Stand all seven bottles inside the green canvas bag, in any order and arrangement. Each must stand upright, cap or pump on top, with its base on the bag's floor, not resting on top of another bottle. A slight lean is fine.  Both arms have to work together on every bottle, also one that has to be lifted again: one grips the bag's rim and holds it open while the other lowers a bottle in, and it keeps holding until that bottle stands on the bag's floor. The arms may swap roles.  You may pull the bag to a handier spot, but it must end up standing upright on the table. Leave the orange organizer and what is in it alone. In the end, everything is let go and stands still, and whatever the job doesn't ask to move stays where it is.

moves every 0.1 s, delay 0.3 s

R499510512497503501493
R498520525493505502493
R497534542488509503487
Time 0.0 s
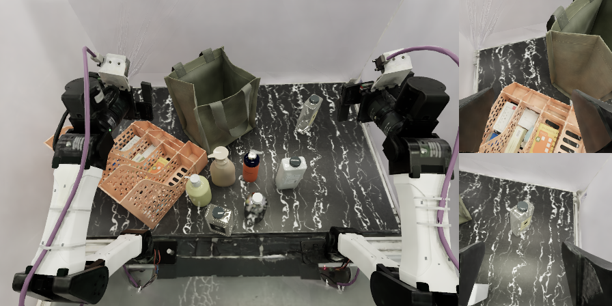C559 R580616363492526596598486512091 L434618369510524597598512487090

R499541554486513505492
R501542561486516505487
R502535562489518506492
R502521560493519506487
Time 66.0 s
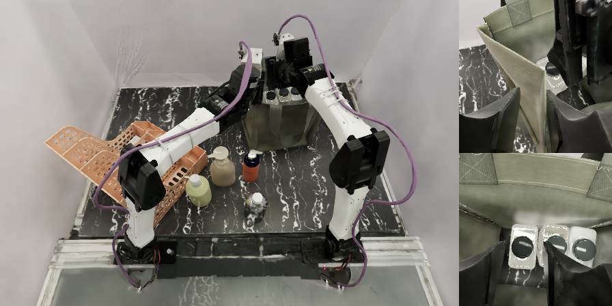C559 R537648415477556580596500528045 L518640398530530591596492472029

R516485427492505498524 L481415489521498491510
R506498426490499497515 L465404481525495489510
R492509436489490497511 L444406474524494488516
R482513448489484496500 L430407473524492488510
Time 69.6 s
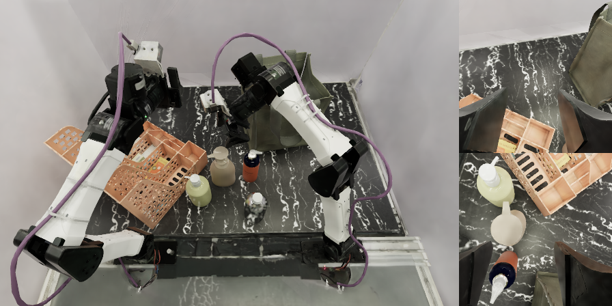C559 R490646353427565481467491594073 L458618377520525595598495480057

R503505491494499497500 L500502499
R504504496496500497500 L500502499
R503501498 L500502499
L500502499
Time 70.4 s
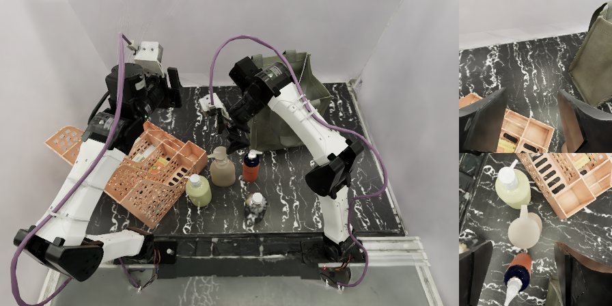C559 R491648348429565472464501593073 L458618377520526594598495480057

R500499502
hold
hold
hold
R495513498502500496500
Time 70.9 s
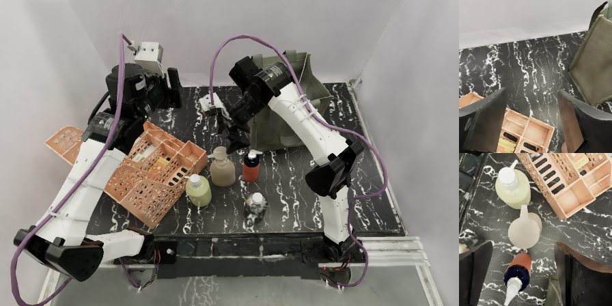C559 R491647348429565472464500593073 L458619377520526594598495480057

R490525494504499492500
R489538494504500491500
R492544496505501491500
R497541502505503495500
R500532508507504499500
R500523510508504502500
R499520510508503503500
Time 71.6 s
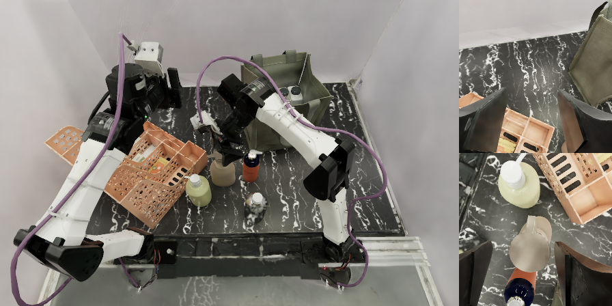C559 R487662343437571467460506591073 L458619377520526594598495480057

R499514509507503503500
R499510508507503502500
R500502507506503502500
R501496505506503502500
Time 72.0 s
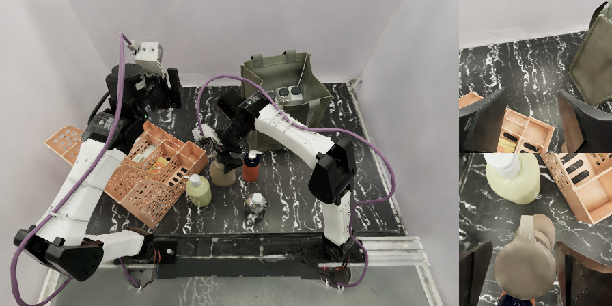C559 R488673344438572469460506592073 L458619377520526594598495480057

R502492504505503501500
R504492502504503501500
R504493502503503500500
R504493501503503500500
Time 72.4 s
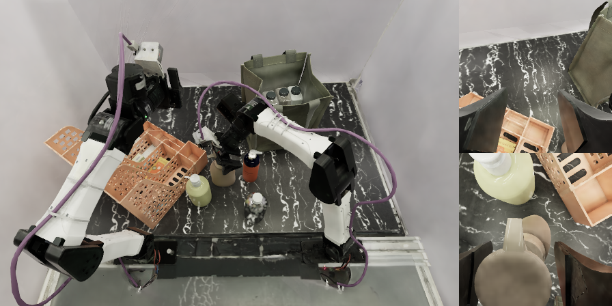C559 R487676345437572470460503592073 L458619377520526594598495480057

R504493501503503500500
R503496501
R502500501500502499460
R500503501499501499460
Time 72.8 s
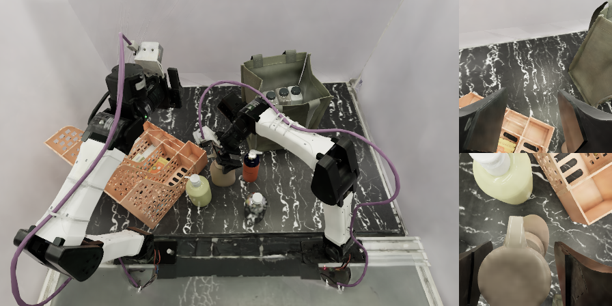C559 R487675345436572473461501592073 L458619377520526594598495480057

R500504500499500499460
R500504500499500499460
R500504500499500499460
R500504500499500499460
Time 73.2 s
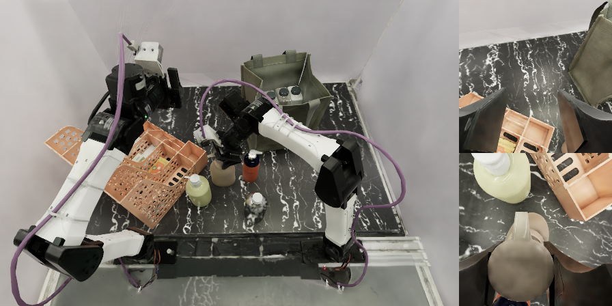C559 R488673345435572475463499593046 L458619377520526594598495480057

R497486500500499502490
R494468500501499505490
R494449504501503506490
R492431508501506508490
R496417508501513512490
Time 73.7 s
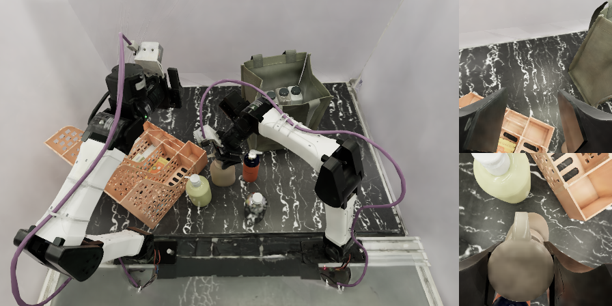C559 R488673345436572475463499593046 L458619377520526594598495480057

R502413506499518513490
R513419501496522514490
R520414496497524515490
R525406493501525518490
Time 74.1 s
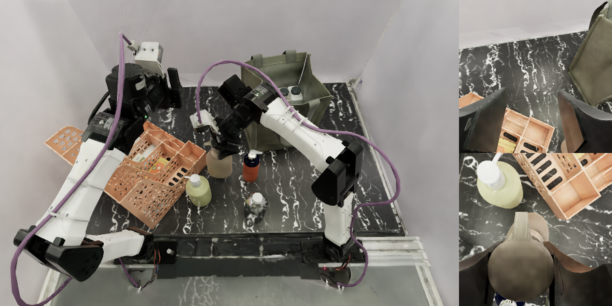C559 R486658348431570481470497595046 L458619377520526594598495480057

R527401492504525520490
R530405493506526520490
R531413497507526519490
R534421501508527518490
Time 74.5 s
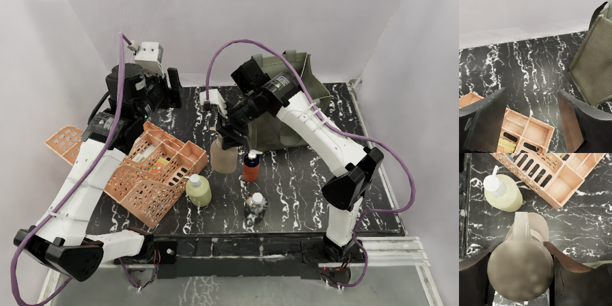C559 R492643348425566494494503600046 L458619377520526594598495480057

R536425504508527517490
R539426506510527516490
R542425506511528516490
R545424506513528515490 L523500505502500500500
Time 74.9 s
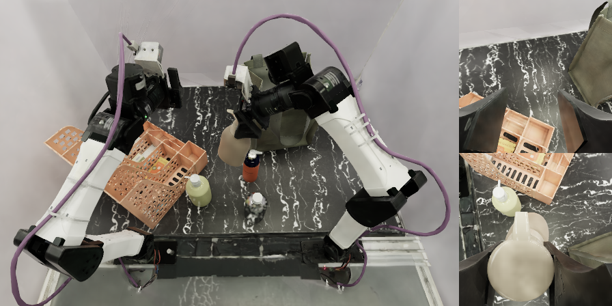C559 R503624346420559515521503598046 L458619377520526594598495480057

R549424505514528515490 L547500511504500499500
R551428506515528514490 L567500517506501498500
R552432507516528513490 L572499523507499497500
R552440512516527511490 L565491526509495496500
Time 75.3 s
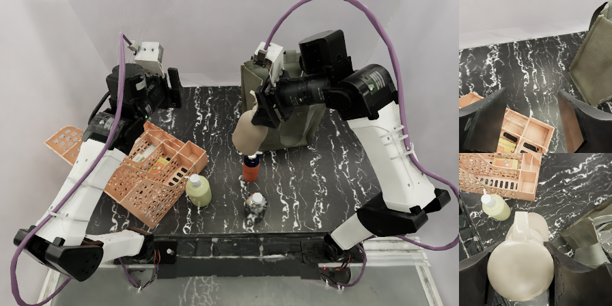C559 R516612348425554538547504588046 L461619376521526594598495479057

R552445516516527510490 L562482526512494494500
R550451521516526510490 L561479528512494493500
R548455525517526509490 L563482528510496493500
R537458522517521508490 L562489533506498494500
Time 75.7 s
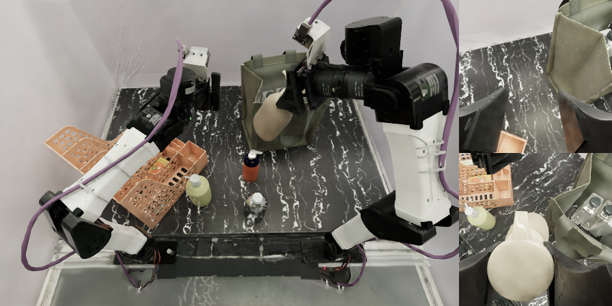C559 R531601351436548560569503572046 L486624381527525593596498473057

R529459519518516506490 L561496536503500495500
R515459512519509506490 L548512533496501497500
R508458508519505506490 L537528529489502500500
R503458506519502506490 L519538516488502502500
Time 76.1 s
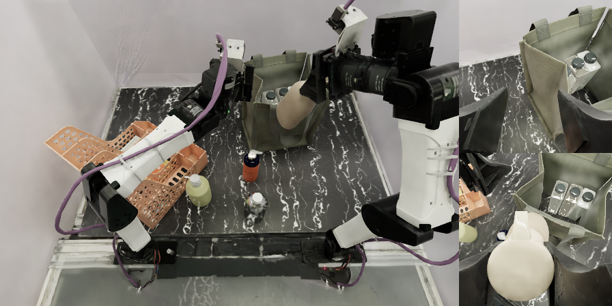C559 R546599357452548574585504552046 L508623389528518594596496472057

R501457506519501506490 L510542506489502502500
R501457506519501505490 L501539500492501502500
R500457506519501505490 L499534500495500501500
R500457506519501505490 L498519501
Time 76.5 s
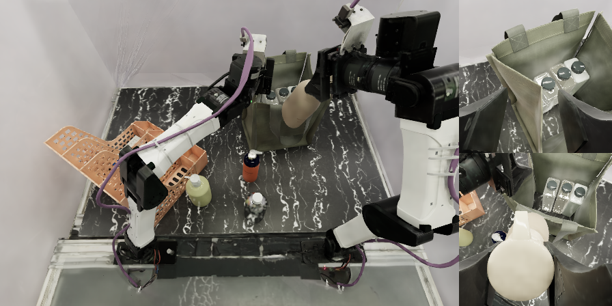C559 R548600358456548576588504548046 L520629398530522593595494471057

R500460506518500505490 L499505502
R499466507516500504490 L498496501501500497500
R498475508512500503490 L497496501
R497484509508500502490 L497496500
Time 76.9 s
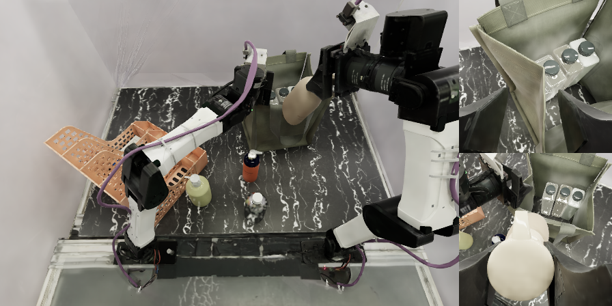C559 R549596358456544578588503548046 L520640398530530591595495471057

R496491509505500501490 L497496500
R497497508 L497496500501500499460
R497500506 L496497500500500499460
R499503505 L497497500500500500460
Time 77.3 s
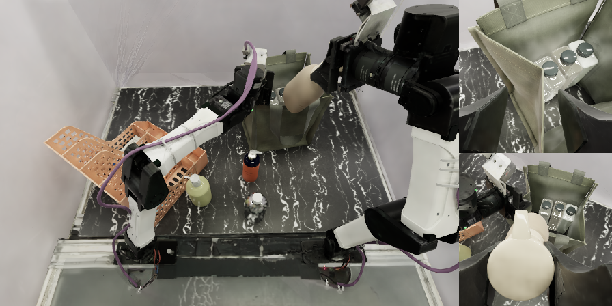C559 R549589358455534583588501547046 L521640398530529591595494470057

R499505503 L497497501500499500480
R499506503 L496498501501499500486
R499506503 L496498502
R500506502 L497498502
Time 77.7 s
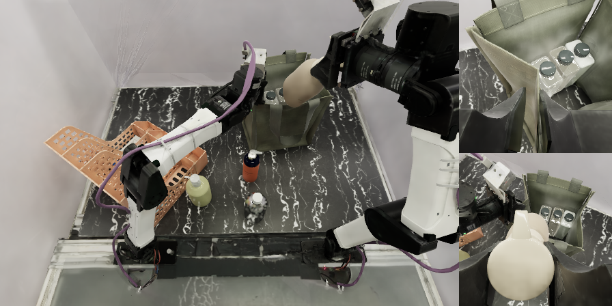C559 R549587359455530584588500547046 L521640397532529590595492469009

R500504500 L499498502
R500503499 L492499500501499497498
R500503499 L486499499501499494498
R500503499 L480500498502499492498
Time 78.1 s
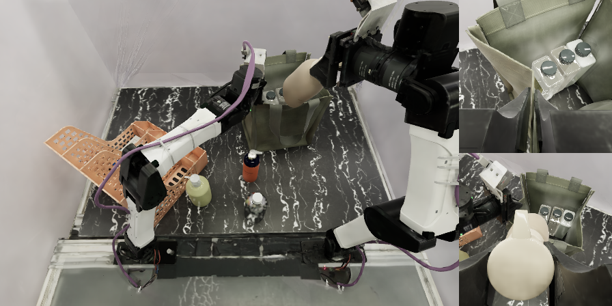C559 R549588360456531584588500547046 L521640397532529590595493469003

R500503499 L480501497502500491498
R500503499 L480502497502500491498
R500502499 L481503497502500492498
L482504497502500492498
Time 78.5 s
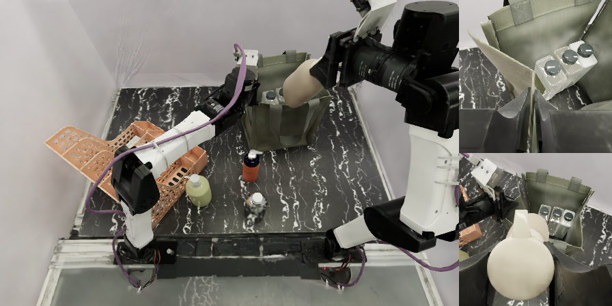C559 R549588360456531584588500547046 L516640397532526591595488470003

R500500498 L482504497503500492498
R500500498 L488504499502500495498
L495503500501500497498
L501502501
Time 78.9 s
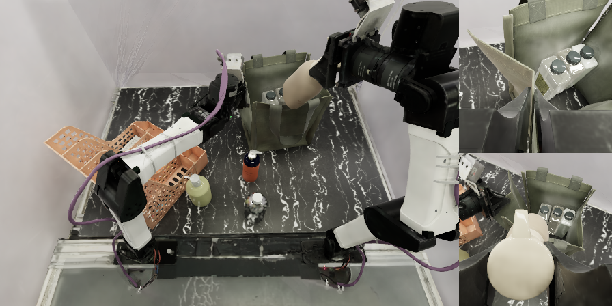C559 R549589360456532584588500547046 L509640395534521592593480470003

R500499498 L501502501
R500499498 L501502501
R500499498 L501502501
R500499498 L502502501
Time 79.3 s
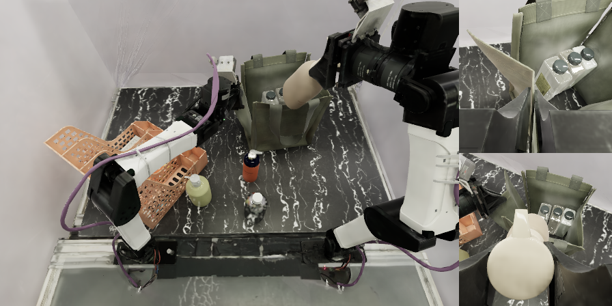C559 R549589361456533583588500547046 L507641395535519592592477470003

R500499498 L502502501
R500499498 L501502501
R500499498 L501502501
R500499498 L501502501
R501499498 L501502501
R501499499 L501502501
L501502501
L501502501
L501502501
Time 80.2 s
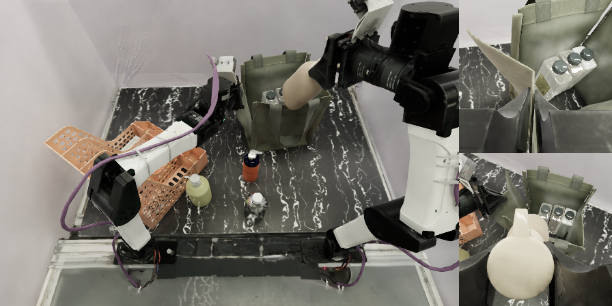C559 R548589360455533583588500547046 L507641395535519592592477470003

hold
L501502501
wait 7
R493503512
R486506524
R477512541
R469517557499501500490
R467528565496501499490
R469535565494502497490
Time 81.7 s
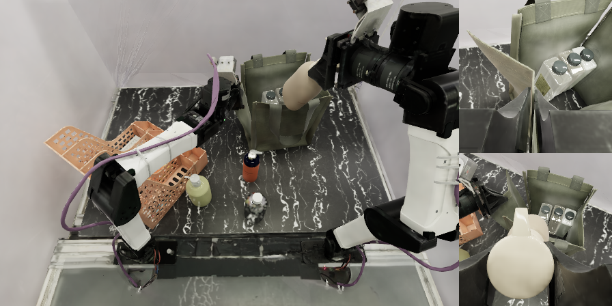C559 R547589361455532583588500548046 L507640395535518592592477469003

R474539554493502496490
R478539543493502495490
R479556531486502493490
R477574525479500490490
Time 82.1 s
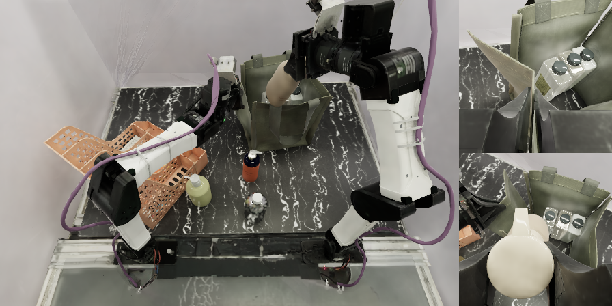C559 R537599378456539581588500548046 L507640395535518592592477469003

R476591522472499488490
R475607517466498486490
R477624511461497486490
R480640503457497484490
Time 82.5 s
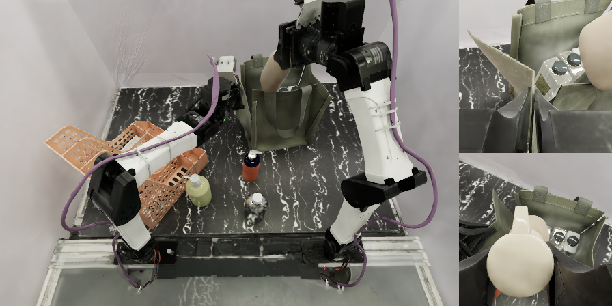C559 R533602390460535585590496544046 L507640395535518592592477469003

R485661499454497483490
R489678496452498482490
R495692489448498481490
R499704483444499478490
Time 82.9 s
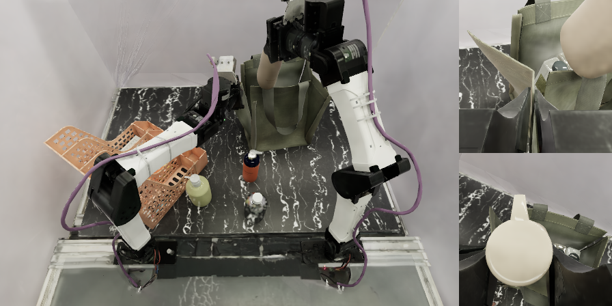C559 R527602400460528587590494544047 L507640395535518592592477470003

R501706482441498477490
R503710482437498475490
R506708475434498473490
R509707468431498472490
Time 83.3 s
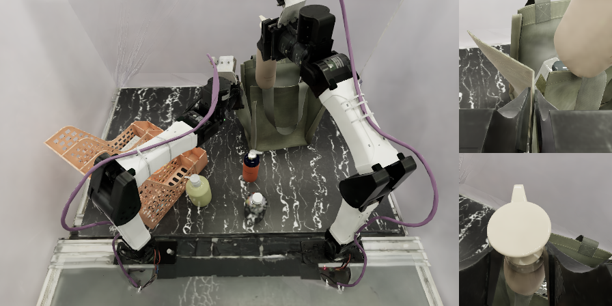C559 R523603406458513590590495543046 L507640395535518592592477470003

R512705461430498471490
R514707457428498470490
R514707456427498470490
R514707456427498470490
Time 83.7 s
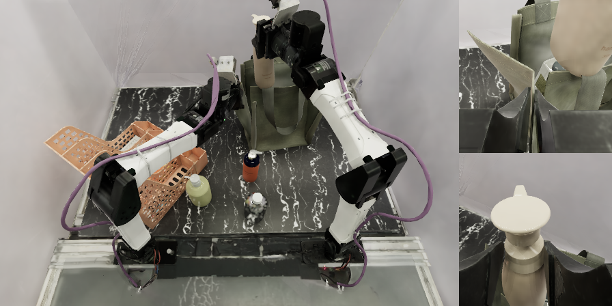C559 R521605412457506590590495543046 L507640395535518592592477470003

R514707456427498470490
R514707456427498470490
R514707456427498470490
R514707456427498470490
R514706456427498470490
R514706456427498470490
R514706456427498470490
R500500500500500500490
hold
R499504501
R498514505495500498490
R497516505495500497490
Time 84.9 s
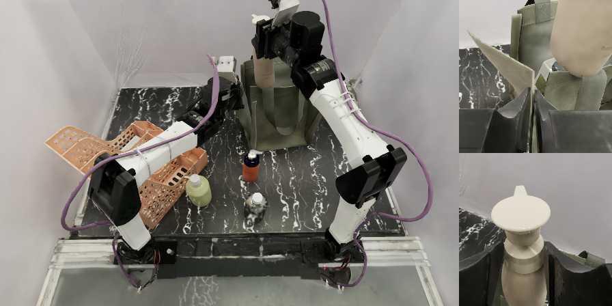C559 R521605412457506590590495543046 L507640395535518592592477470003

R497517505495499497490
R497518505494499497490
R497518504494499497490
R497518504494500497490
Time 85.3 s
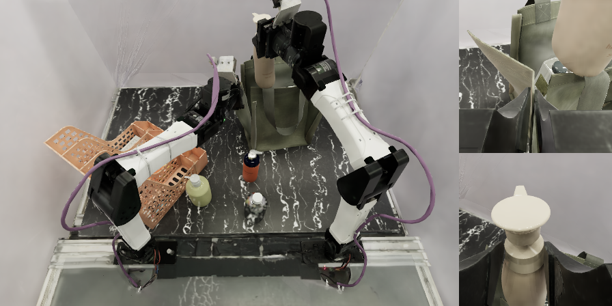C559 R521604412457504590590495543046 L507640395535518592592477470003

R498518502495500497490
R499517501495500498490
R499516500495500498490
R499515500495500498490
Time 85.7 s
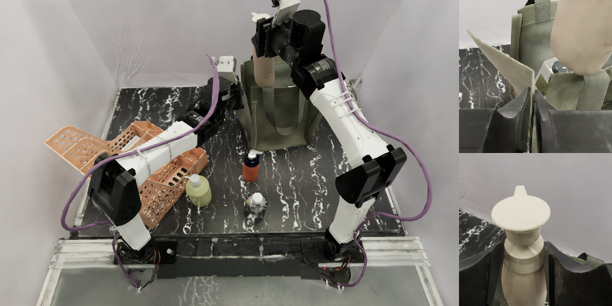C559 R520604413457505590590495543046 L507640395535518592592477470003

R504509498496500500490
R508502495496500501490
R512495492497500503490
R514489487498500504490
R521479476500502505490
R528469465502503506490
R535462454505505505490
R540455450508506505490
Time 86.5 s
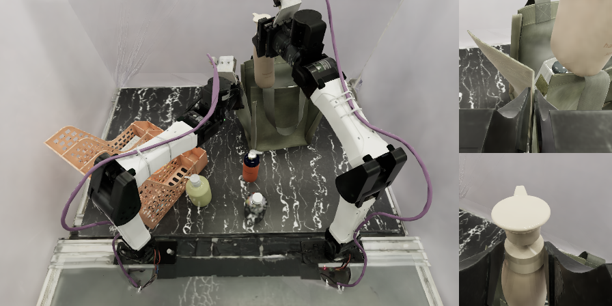C559 R521604412457506590590497543046 L507640395535518592592477470003

R545451450510508505490
R548444451513509506490
R552437451517511506490
R555434449518511507490
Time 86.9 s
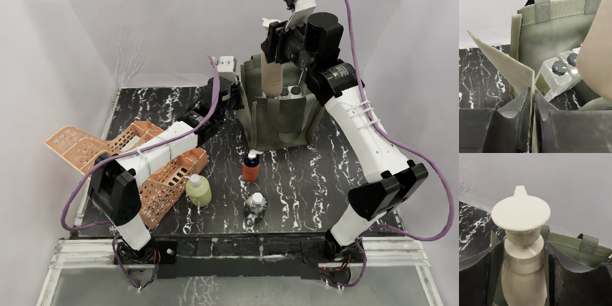C559 R528603402458510590591500542046 L507640395535518592592477470003

R559440451518512506490
R560447454516512505490
R561460459513512504490
R559470463511511503490
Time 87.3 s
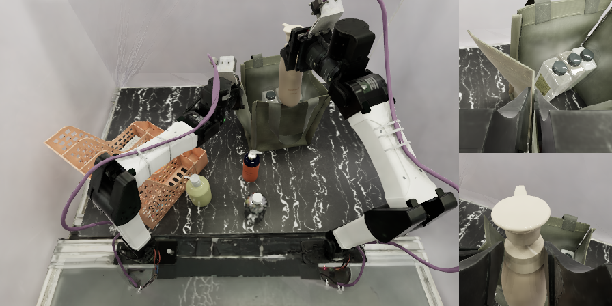C559 R541598390465510593594500535046 L507640395535518592592477470003

R556481468509510502490
R552488471508508501490
R548493476509507501490
R546496480509506500490
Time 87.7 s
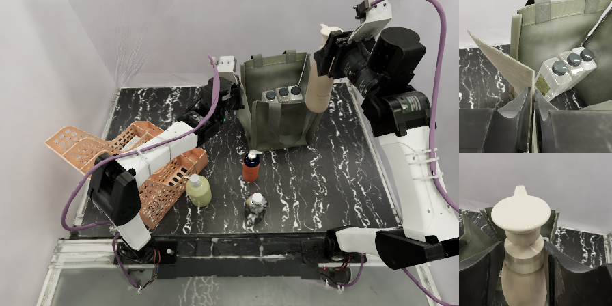C559 R560595380479509597598500521046 L507640395535518592592477470003

R542499485510506500490
R539498491512505499490
R535500498515504498490
R534498504518504496490
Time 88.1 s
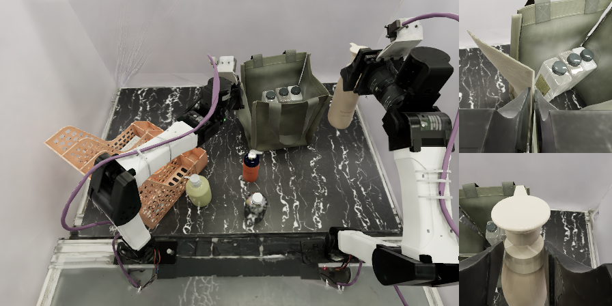C559 R578604374491516598600502509046 L507640395535518592592477470003

R531496510521504495490
R529493514523504494490
R527491518526504492490
R526489520527504491490
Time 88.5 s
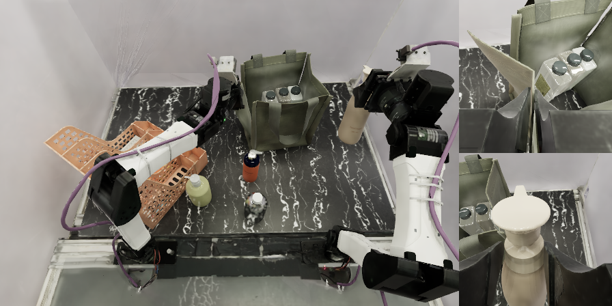C559 R590619373498523597600506501046 L507640395535518592592477470003

R525489522528504491490
R525490524528504491490
R523493525528505491490
R522495524527505491490
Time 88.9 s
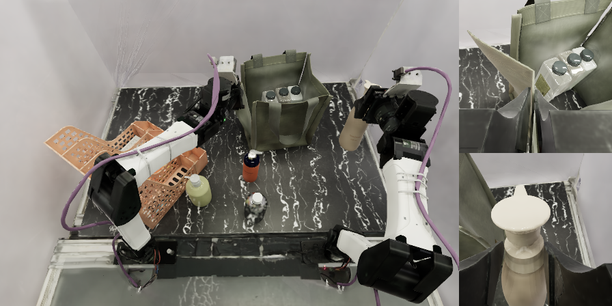C559 R600637377505521598600506494046 L507640395535518592592477470003

R520495521527505491490
R520493519528505491490
R519493516528506491490
R517493513528505491490
